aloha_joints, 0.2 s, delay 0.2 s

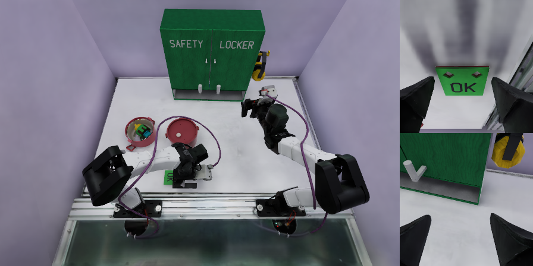R joints 15 79 38 38 3 -1, 424 -197 196, 97 21 -9, 22 -98 1, 81. L joints -58 89 49 -49 -1 34, 133 136 22, 0 0 -100, -100 2 0, 80. Camera -107 37 850, 49 0 -87, -1 -100 0
[-1.005, 1.556, 0.852, -0.861, -0.014, 0.587, 0.98, 0.264, 1.387, 0.657, 0.662, 0.052, -0.009, 0.99]

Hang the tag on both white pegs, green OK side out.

[-1.002, 1.565, 0.843, -0.840, -0.012, 0.578, 1.00, 0.264, 1.387, 0.657, 0.662, 0.052, -0.009, 0.99]
